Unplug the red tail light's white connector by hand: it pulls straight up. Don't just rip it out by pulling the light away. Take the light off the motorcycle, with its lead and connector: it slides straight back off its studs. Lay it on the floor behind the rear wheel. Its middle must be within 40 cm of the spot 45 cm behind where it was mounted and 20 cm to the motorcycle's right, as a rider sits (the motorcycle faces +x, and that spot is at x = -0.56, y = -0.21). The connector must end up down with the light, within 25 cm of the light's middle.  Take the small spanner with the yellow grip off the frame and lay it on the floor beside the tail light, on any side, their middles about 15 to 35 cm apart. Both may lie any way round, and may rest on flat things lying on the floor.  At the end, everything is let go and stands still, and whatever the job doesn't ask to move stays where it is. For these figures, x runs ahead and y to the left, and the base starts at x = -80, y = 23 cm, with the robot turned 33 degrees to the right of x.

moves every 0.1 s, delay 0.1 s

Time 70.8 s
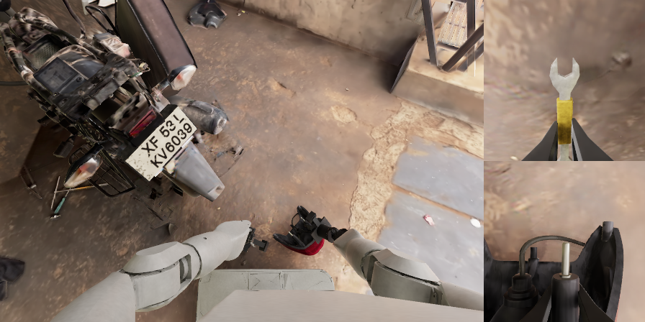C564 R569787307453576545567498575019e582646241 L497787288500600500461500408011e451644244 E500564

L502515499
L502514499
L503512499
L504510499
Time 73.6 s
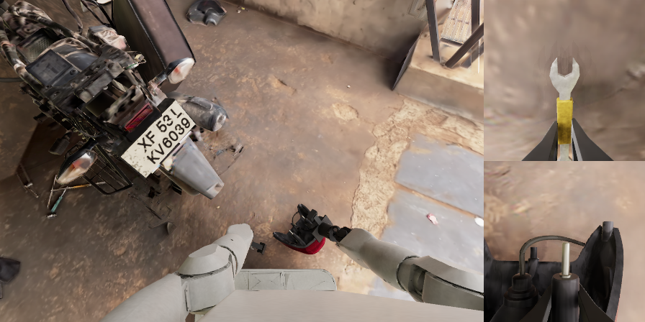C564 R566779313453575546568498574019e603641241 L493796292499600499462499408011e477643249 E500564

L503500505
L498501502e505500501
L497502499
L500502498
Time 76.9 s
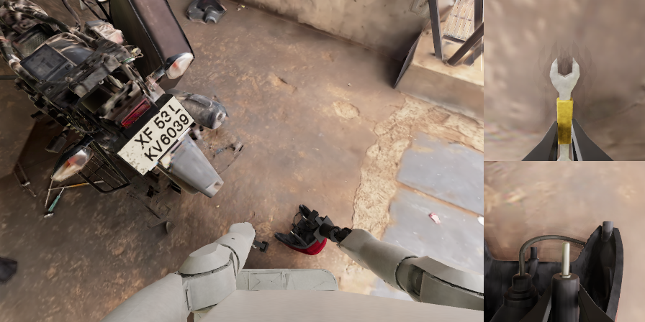C564 R568780307454576546568497573019e602641235 L496795288500600500461500408011e478642244 E500564

R497505502 L500507500
R498505502 L500506500
R498505503 L500504500
R498505502 L499503500
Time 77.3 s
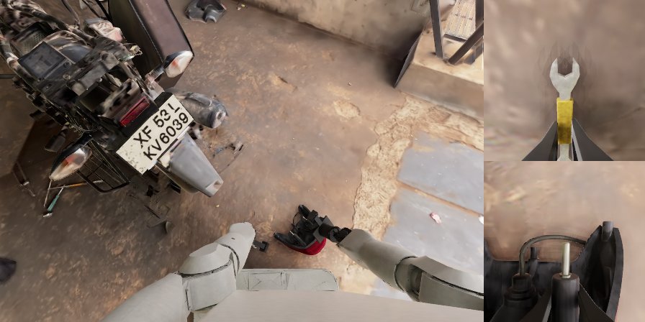C564 R561782310453576545567497574019e596643238 L490797290500600500462500407011e473644245 E500564

R497505503 L500502500
R497506502 L500502500
R500500500 L500500500
R500500500
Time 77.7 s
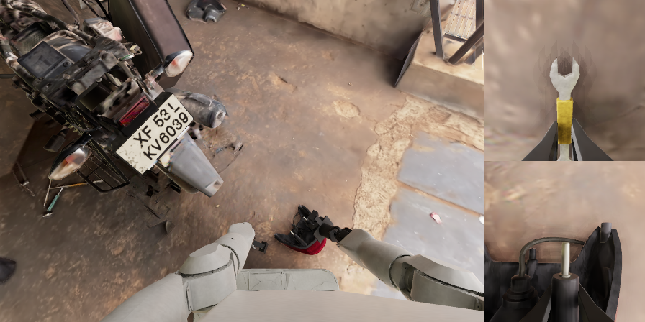C564 R561783310452575545566497575019e593643239 L489797290500600500463500407011e473644245 E500564

hold
R501502498
hold
R500500499500499500520 L500499500500500500523
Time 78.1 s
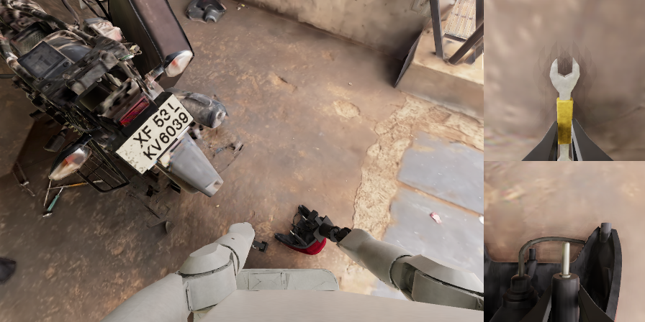C564 R561783310452575545566497575019e593643239 L489797290500600500462500407011e473644245 E500564

R500499500500500500520 L500499500500500500523
R500498501500500500517 L500498500500500500519
L499498500e475504498
R501495499 L500495500e457507496
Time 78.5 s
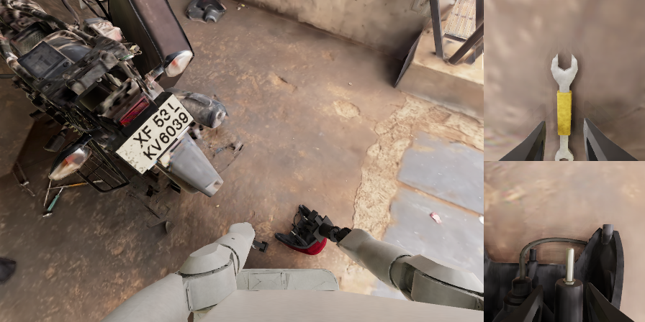C564 R561783310452575545566497575037e594643239 L490796290500600500462500407033e471644245 E500564

R502492498 L498493500
R509485495 L484488498
R511490493 L485490498
R513486490 L491484498
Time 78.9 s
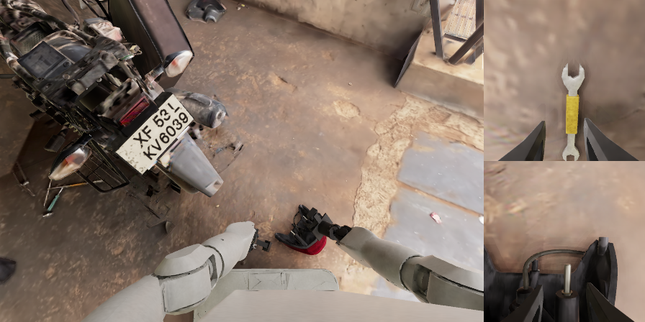C564 R560778312451574546566498575037e601641238 L492793290502600501462501407033e457646244 E500564

R513478490 L492474498
R508466489 L500465498
R523463503 L495463499
R534462514 L489463500
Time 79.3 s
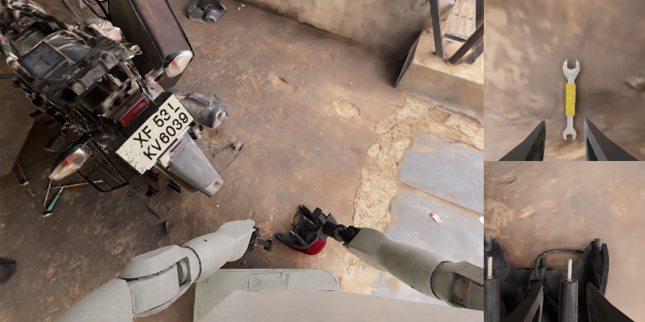C564 R562767309450574545566498575037e616634234 L494782290503600500462501407033e440645244 E500564

R538459525 L488463500
R536454534e533475500 L491462502
R529462530e524481500 L495469504
R522475518 L496476503
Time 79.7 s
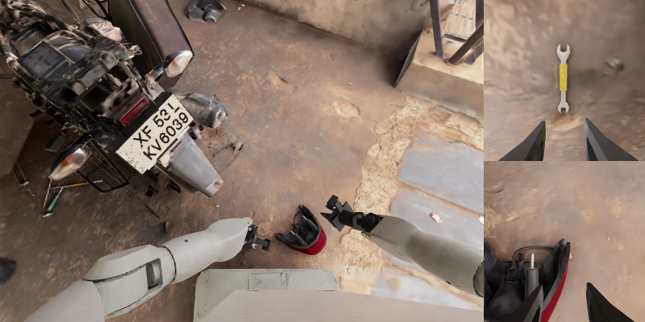C564 R575751320451574546566497575037e630625234 L492769289502600500462500407033e425641243 E500564

R509493500 L495488501
R501500496 L497494499
R497501496 L496498499
R497502496 L497498499
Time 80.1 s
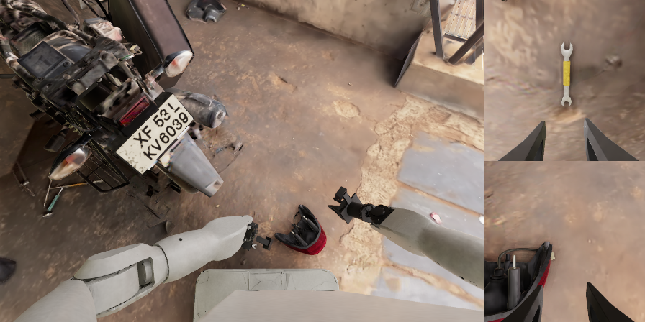C564 R580746323452575546566496575037e634621234 L492764289502600500462501407033e421640244 E500564

R499501498 L497498499
L497498499
L497498500
L498498500
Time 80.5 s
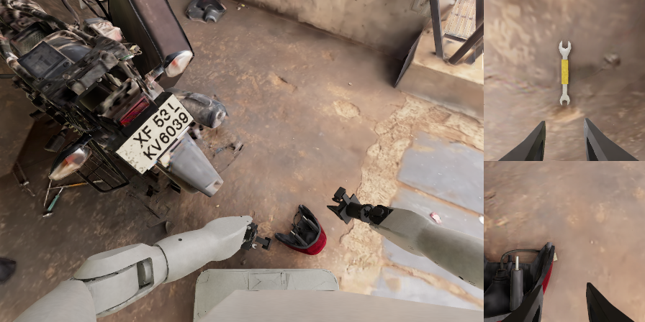C564 R579746322452575546566497575037e634622234 L491764289501600500462500407033e421640244 E500564

hold
hold
hold
hold
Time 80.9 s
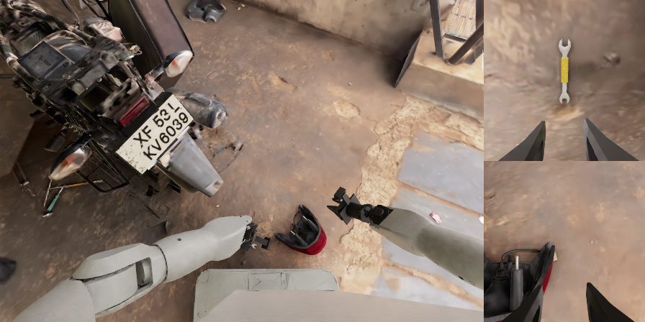C564 R579746322452575545566497575037e634622234 L491764289501600500462500407033e421640244 E500564

hold
hold
hold
hold
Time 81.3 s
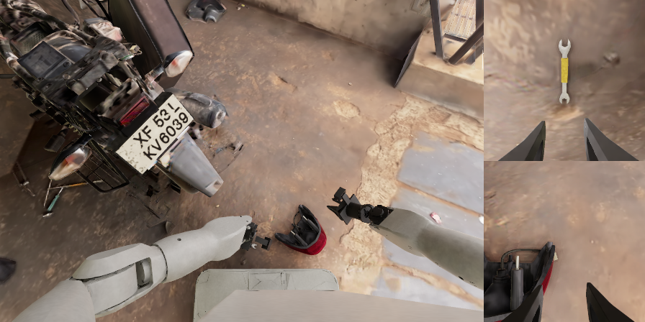C564 R579746322452575545566497575037e634622234 L491764289501600500462500407033e421640244 E500564

hold
hold
hold
hold
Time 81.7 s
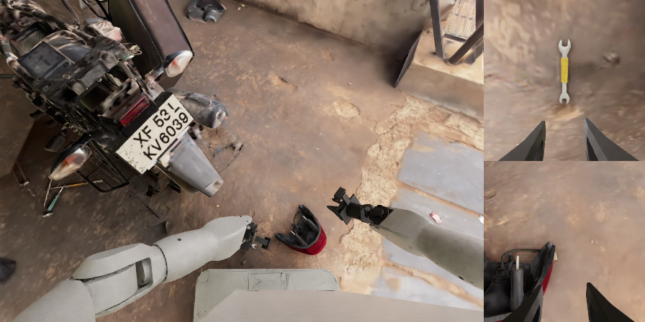C564 R579746322452575545566497575037e634622234 L491764289501600500462500407033e421640244 E500564

hold
hold
hold
hold
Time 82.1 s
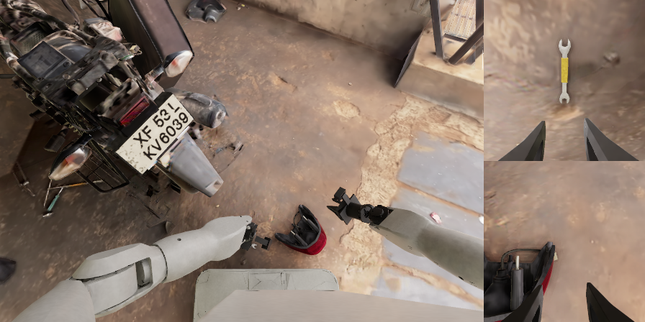C564 R579746322452575545566497575037e634622234 L491764289501600500462500407033e421640244 E500564

done
